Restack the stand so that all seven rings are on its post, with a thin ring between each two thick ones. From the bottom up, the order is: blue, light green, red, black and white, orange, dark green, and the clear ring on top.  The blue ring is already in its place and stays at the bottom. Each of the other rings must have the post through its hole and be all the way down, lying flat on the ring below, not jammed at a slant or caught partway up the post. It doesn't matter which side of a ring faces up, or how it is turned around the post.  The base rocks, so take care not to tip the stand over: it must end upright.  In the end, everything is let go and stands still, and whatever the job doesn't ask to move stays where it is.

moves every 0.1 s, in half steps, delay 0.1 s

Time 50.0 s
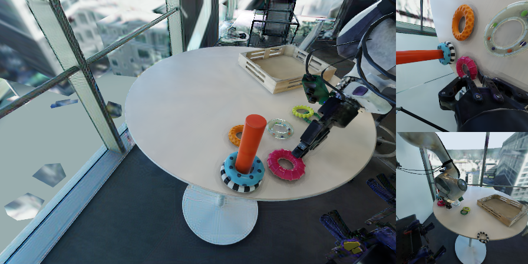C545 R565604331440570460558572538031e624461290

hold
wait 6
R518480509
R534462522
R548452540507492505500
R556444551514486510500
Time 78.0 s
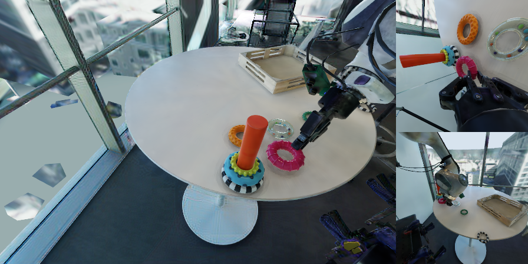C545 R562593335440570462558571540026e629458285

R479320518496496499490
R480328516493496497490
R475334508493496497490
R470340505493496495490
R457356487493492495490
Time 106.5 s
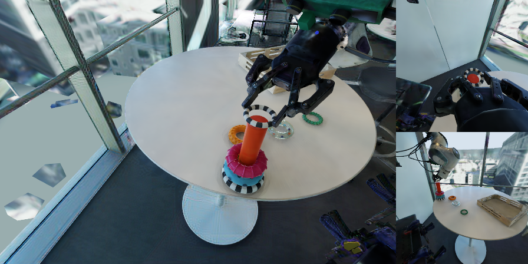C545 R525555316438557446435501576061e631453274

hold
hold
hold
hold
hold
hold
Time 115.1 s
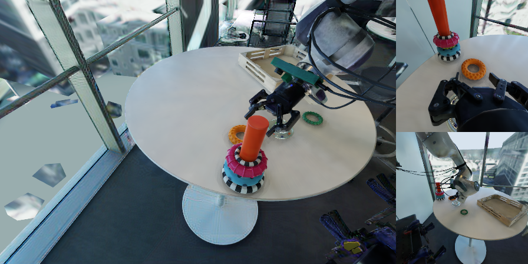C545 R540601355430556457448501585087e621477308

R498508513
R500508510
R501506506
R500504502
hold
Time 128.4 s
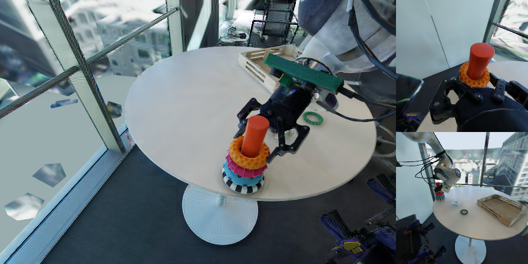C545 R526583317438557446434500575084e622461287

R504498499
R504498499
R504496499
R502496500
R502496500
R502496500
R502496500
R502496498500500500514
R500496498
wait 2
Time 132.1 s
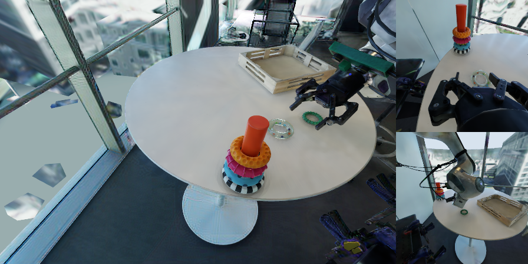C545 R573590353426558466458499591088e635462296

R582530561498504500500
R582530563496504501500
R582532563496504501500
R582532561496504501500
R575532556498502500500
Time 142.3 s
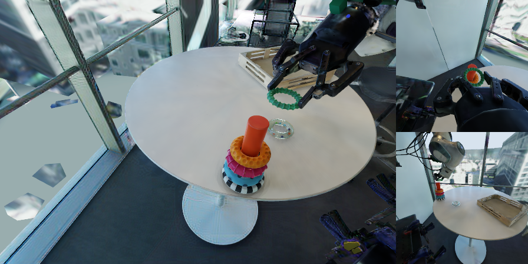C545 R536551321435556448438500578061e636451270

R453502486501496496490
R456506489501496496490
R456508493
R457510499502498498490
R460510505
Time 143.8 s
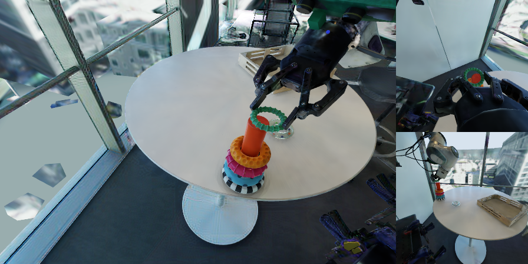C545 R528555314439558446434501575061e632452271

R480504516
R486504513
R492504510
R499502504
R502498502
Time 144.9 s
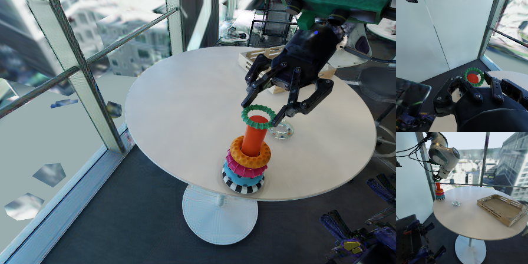C545 R525555316438558447435500576061e631453274

R504498497
R504498497
R506498497503498495490
R506500497505498491490
R506512497505498491490
R508524499505498491490
R508538501503500491490
R510546500503500491490
R510562498503498491490
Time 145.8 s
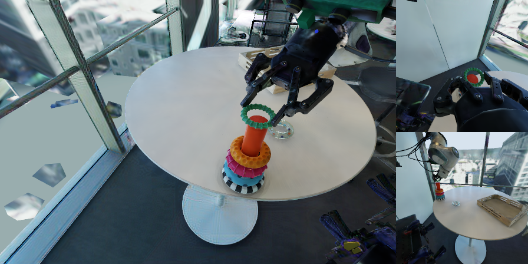C545 R525556316438559448435500576061e630453274

R508574499503498493490
R506580499501498494490
R502578498
R500570498
R496558499
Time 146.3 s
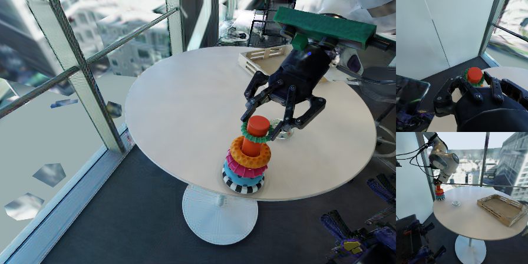C545 R526567316440560447435501576061e628455277

R496548499
R496534501
R494530501
R494530501
R494532501
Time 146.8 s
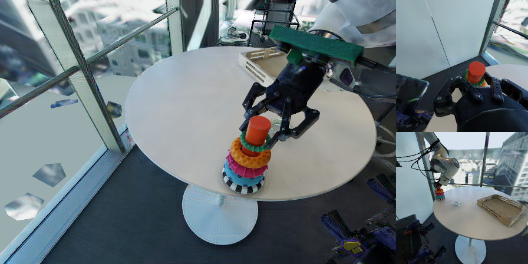C545 R526572316440560447434501576061e626456280

R494536499
R494536499
R494530499
R494524499
R494518501
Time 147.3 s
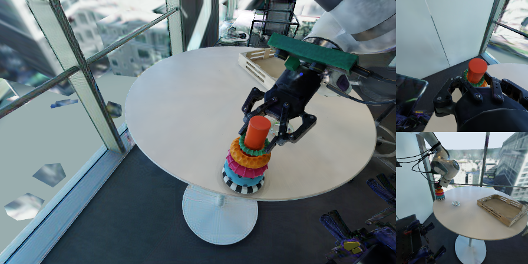C545 R526575316440560447434501576061e625457281

R494516501
R494514501
R496510501
R496506503
hold
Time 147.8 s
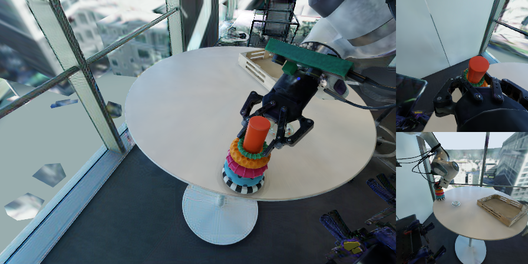C545 R526577315441561447434501576061e624458282

hold
hold
hold
hold
R502496498
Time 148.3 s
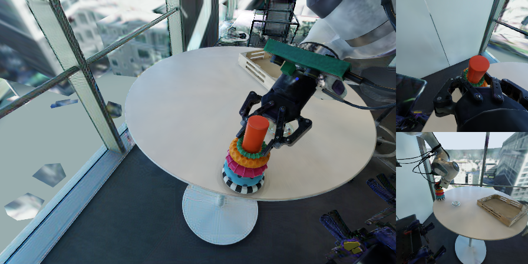C545 R526577316441561448435501576061e624458282

R502496498
R502496498
R502496498
R502496498
R502496498500498500527
R502496498500498500527
R502496498500498500527
R502498498500498500520
R504498497500498500511
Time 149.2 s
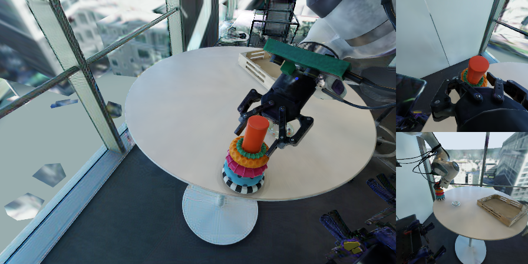C545 R525577316441561448434501576086e624458282

R504498497
hold
hold
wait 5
R521496517
R540490532
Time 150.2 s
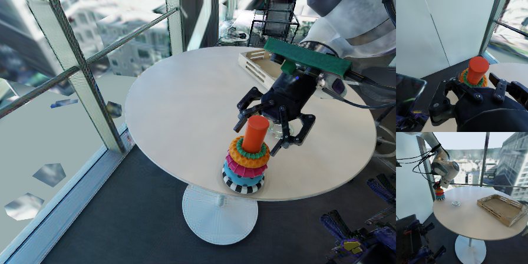C545 R526576316441561447434501575088e624458282

R557488549
R565486558
R568498565498506502500
R566512568498510502500
R559520561498510502500
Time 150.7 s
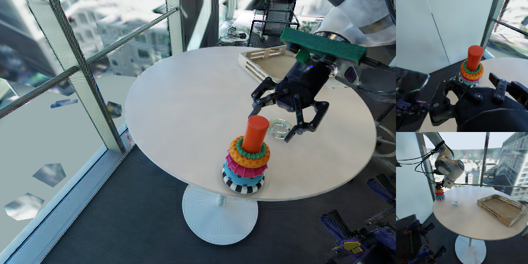C545 R537575327439561449436501577088e627457283

R559532559498510502500
R559542557498510502500
R559548559496510503500
R559552561496512503500
R558554565496512503500
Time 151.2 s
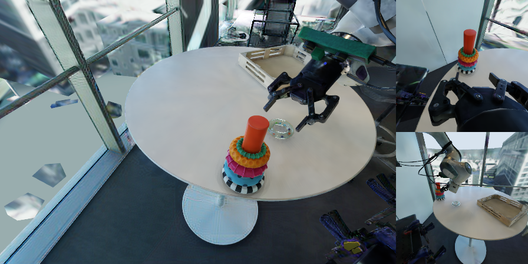C545 R549579338435560454442500581088e630459288

R554552566496512503500
R550554568497512505500
R549558571497512505500
R544560569497512505500
R543562570497512505500
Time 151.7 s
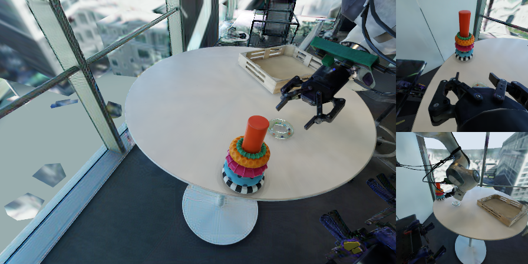C545 R561588348432560458448500585088e631463295

R538560565497512507500
R531556560497512507500
R523548553497512507500
R509536541497510507500
R504530536497508507500
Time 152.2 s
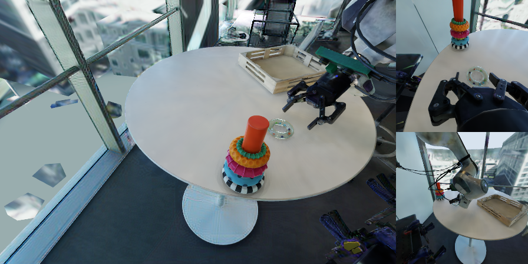C545 R570596357430560461452501588088e632468302

R501526530499508506500
R501526530499508506500
R501524528499508506500
R503524528499506506500
R500524526499506506500
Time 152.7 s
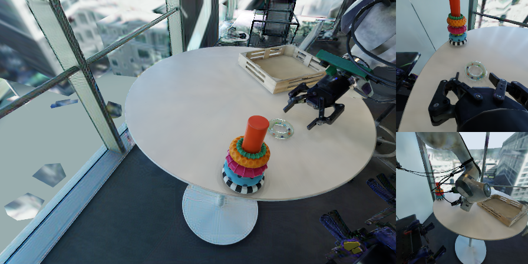C545 R572599360429559462454501589088e632470305

R500524526499506506500
R500522524499506506500
R497518521499506506500
R495514517499506506500
R492512514499506504500
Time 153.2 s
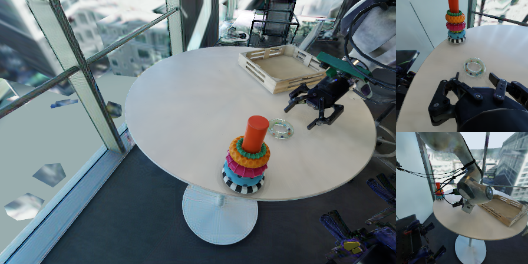C545 R573601362428559463455501589088e633472307

R490510514499506504500
R490510512499506504500
R490510512499506504500
R492512510499504504500
R495510507
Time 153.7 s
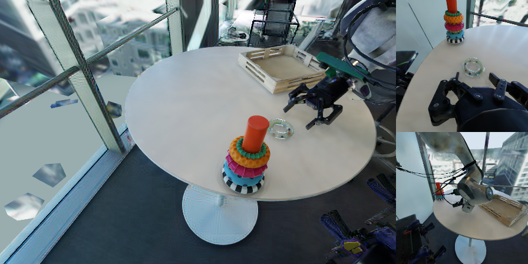C545 R573601363427558464456500590088e633472308

R497506505
hold
R498496500
R498496498
R500496498
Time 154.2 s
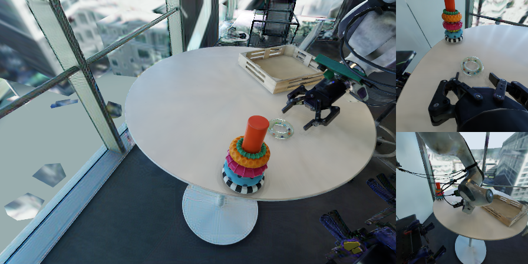C545 R572603364426557465457500590088e633474309

R500498498
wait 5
R486504490
R471510483
R473510482
R471516483
R473522482
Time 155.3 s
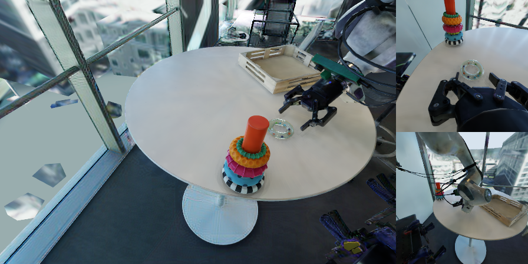C545 R568602362425556463456500590088e632474309

R482524487
R482526487501502494500
R482526489503502493500
R482526489503502493500
R486524492503504493500
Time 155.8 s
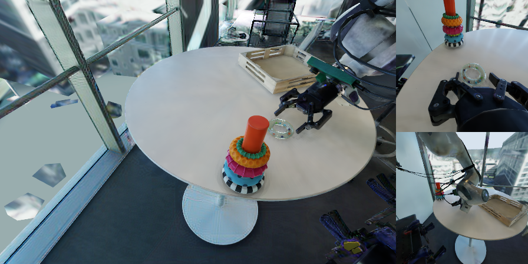C545 R564603360425555463456500590088e631474309

R488524492503504493500
R488524492503504493500
R488524490503502493500
R486524490503502493500
R490522492503502493500
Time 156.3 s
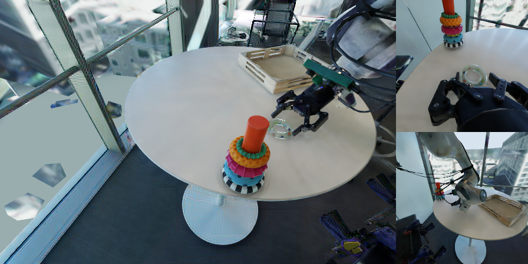C545 R562604358425555463456501590088e630475309

R495520495503502493500
R497520496503502493500
R500518498505502493500
R500518498505504493500
R500518498503502493500
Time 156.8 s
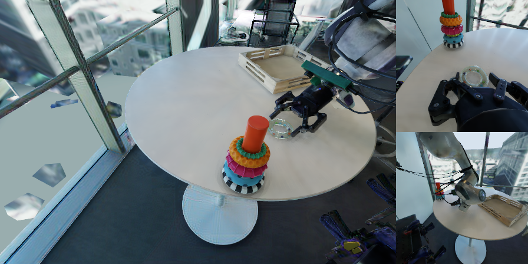C545 R561605358425555463456501590088e629475309

R499514496
R501510496
R502506500
R504502501
R504500501
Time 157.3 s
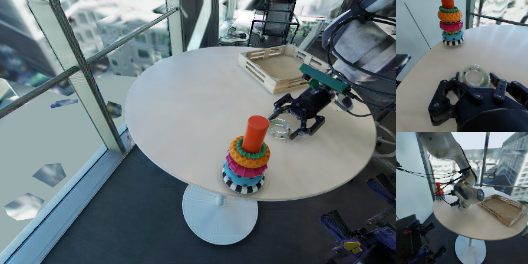C545 R561607357427557464456501590088e628475309

R502498502
hold
hold
hold
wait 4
R500498500500500502460
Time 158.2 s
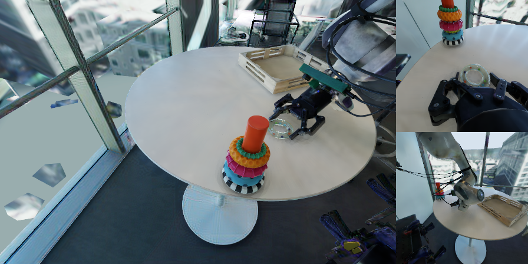C545 R561607358427558464456501590088e628475309

R500498500500500502460
R500498500500500502460
R502498500500500500460
R502498500500500500460
R502498500500500500460
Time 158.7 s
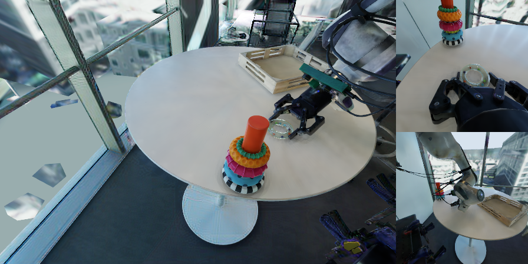C545 R561607358426558464457501590083e628474308

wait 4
R497466494
R494434491
R479394473500496500490
R468368455500492498490
R459356438499490496490
R456354424499488494490
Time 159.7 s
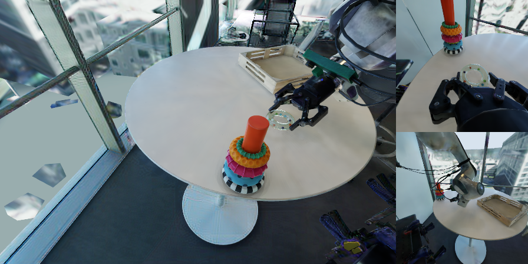C545 R556591356425555463455498589083e630468301

R457358418497486492490
R461364415497486492490
R461370415497486492490
R459376416499486492490
R452384413498484490490
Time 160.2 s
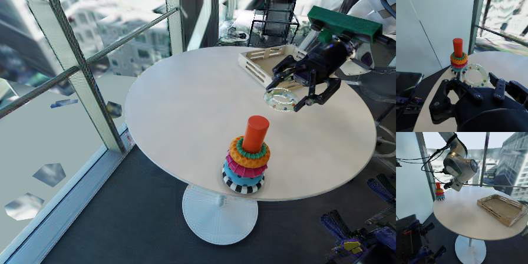C545 R545565343428554457448498585083e633457284

R447392408498484490490
R446426408500484490490
R448456412500486490490
R456482420500488490490
R462506435500490490490
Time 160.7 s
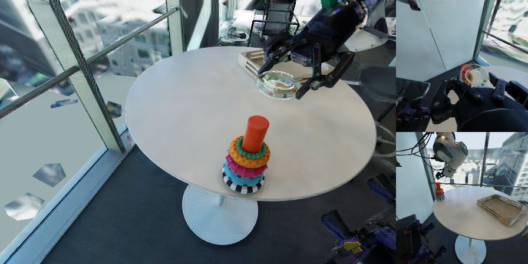C545 R533549326433554450439498579083e634452273

R467520451501492492490
R472524466503494491490
R474526476503496491490
R475524484503498493490
R480522491503500493490
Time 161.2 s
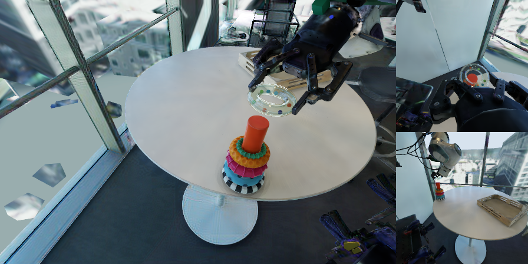C545 R528550317437555445434499575083e633452272

R484524499501502494490
R486526502501502494490
R487528504
R485530505
R484532503
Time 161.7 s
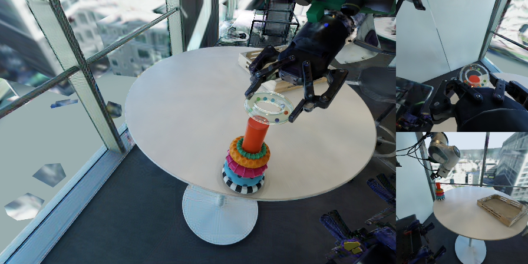C545 R527553315438555444433501575083e632452272

R485526505
R487520506
R487514508
R487510508
R487510508
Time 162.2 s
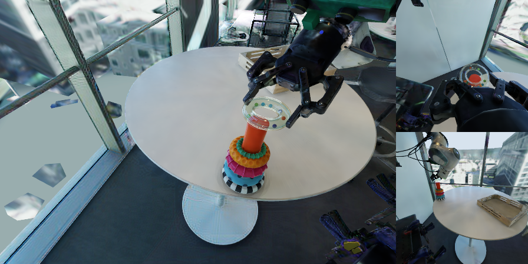C545 R526555315439556445434501575083e631452273

R489508506
R491506506
R495502505
R497498505
R497496505
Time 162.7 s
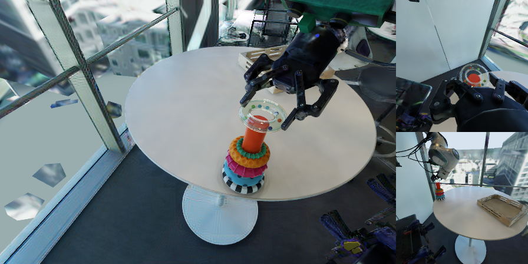C545 R525557315439557446434501575083e631453274

R497496505
R499496504
hold
hold
hold
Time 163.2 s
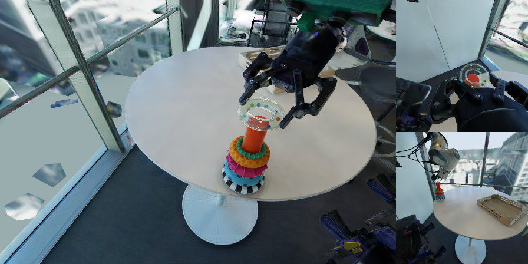C545 R525556316438557446435501576083e630453274

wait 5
R502504498
R502508498
R502518498
R502528498
R502534500
R500538500
R498544502
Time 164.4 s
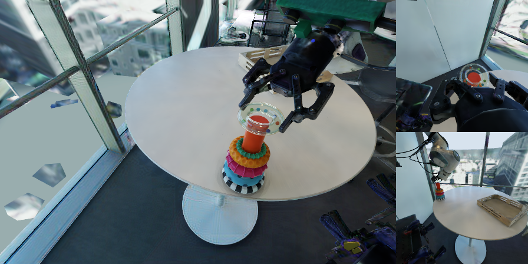C545 R525560315439557445435503576083e629454276

R498548502505498503490
R498554502505498503490
R498556502505500503490
R496552503505500503490
R498546502507500503490
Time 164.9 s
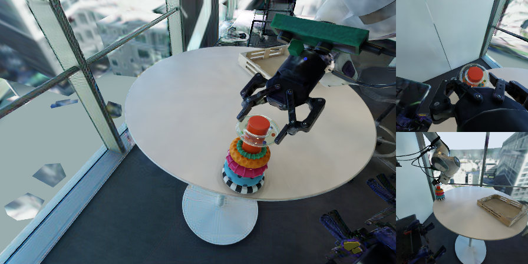C545 R525568315439557445435504576083e627456280

R498538502507498503490
R498530502507498503490
R498526502507498503490
R496526503505500503490
R496526503505500503490
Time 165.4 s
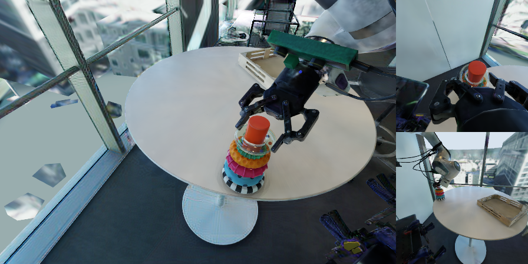C545 R525573315439557445434503575083e625458282

R496526503505500503490
R498522502507498503490
R498516502507498503490
R498510502507498503490
R498508502507500503490
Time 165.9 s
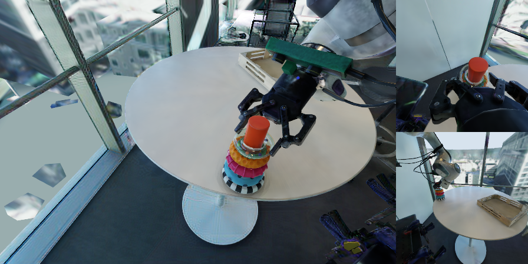C545 R525576315439556444434503575083e624459284

R498506500507500503490
R498506500
R502506498
R504504497
R503504495
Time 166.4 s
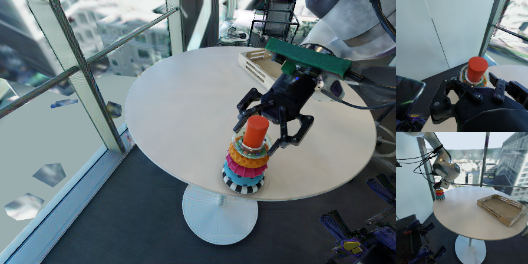C545 R525576316438557446434500575083e624459284

R503502495
R501500496
hold
hold
hold
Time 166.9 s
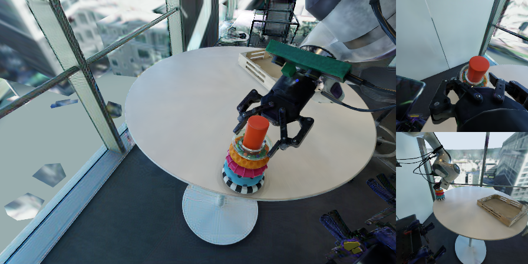C545 R525577315438557446434500575083e623459284

R502498500
R502498500
R502498500500500500514
R502496500
R502496500
R502496500
hold
